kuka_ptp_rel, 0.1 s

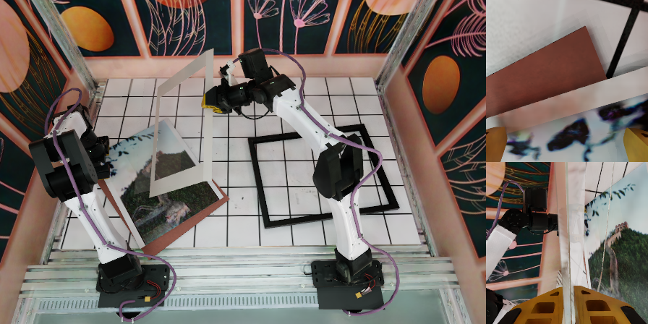R joints 33 125 122 -36 -48 46, 418 93 262, 6 90 -43, 19 -43 -88, 3. L joints 22 123 90 -58 1 -80, 370 454 18, -1 -1 -100, 98 21 -1, 79. Camera -165 1 948, 50 -1 -87, -2 -100 0

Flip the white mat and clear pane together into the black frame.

R: PTP_REL {A1 -0.16, A2 -2.61, A3 -1.53, A4 -0.12, A5 1.70, A6 -2.98}
R: GRIP(0.0)
L: GRIP(80.3)
